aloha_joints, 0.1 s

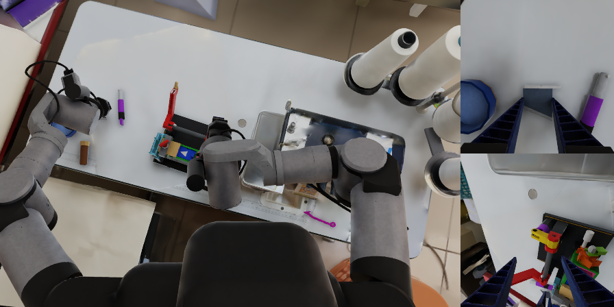R joints -71 -24 76 -104 -32 85 106, 379 42 142, 47 3 -88, -87 17 -46, 67. L joints -51 52 -65 -51 67 44 48, 482 402 13, 33 13 -94, 37 -93 0, 42. Camera 145 -1 1159, 18 0 -98, 0 -100 0
[-0.896, 0.899, -1.127, -0.896, 1.164, 0.763, 0.836, 0.41, -1.236, -0.414, 1.334, -1.821, -0.556, 1.487, 1.858, 0.65]

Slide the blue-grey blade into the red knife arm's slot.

[-0.896, 0.899, -1.127, -0.896, 1.164, 0.763, 0.836, 0.00, -1.236, -0.398, 1.193, -1.822, -0.670, 1.562, 1.646, 0.66]
